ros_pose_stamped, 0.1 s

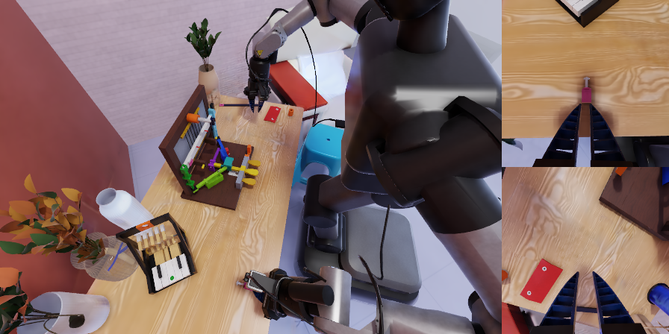R 384 -339 107, 2 20 -98, 89 45 11, 23. L 217 405 53, 57 -3 -82, -5 -100 0, 14. Camera 220 458 796, 13 -55 -83, -97 -22 -1
right_pose: {position: {x: 0.3838, y: -0.3387, z: 0.1074}, orientation: {x: -0.516, y: -0.850, z: -0.092, w: 0.046}}
right_gripper: {position: 0.0226}
left_pose: {position: {x: 0.2166, y: 0.4048, z: 0.0525}, orientation: {x: 0.953, y: -0.023, z: 0.301, w: 0.009}}
left_gripper: {position: 0.0137}

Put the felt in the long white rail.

right_pose: {position: {x: 0.3404, y: -0.4061, z: 0.0741}, orientation: {x: -0.654, y: -0.746, z: -0.099, w: 0.079}}
right_gripper: {position: 0.0227}
left_pose: {position: {x: 0.2165, y: 0.4047, z: 0.0525}, orientation: {x: 0.953, y: -0.023, z: 0.301, w: 0.009}}
left_gripper: {position: 0.0134}
